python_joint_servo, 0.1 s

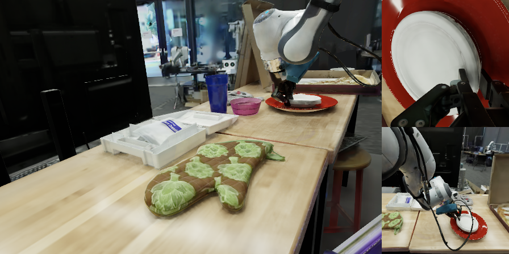R joints -32 7 20 -135 -53 141 24, 510 -183 40, 7 -50 -87, -8 86 -50, 20. Camera -69 587 270, 82 -48 -32, -52 -85 -8
arm.servo_j([-0.563, 0.119, 0.354, -2.348, -0.926, 2.453, 0.413])
arm.gripper.move(0.020)

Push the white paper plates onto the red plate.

arm.servo_j([-0.564, 0.159, 0.348, -2.329, -0.954, 2.447, 0.435])
arm.gripper.move(0.000)
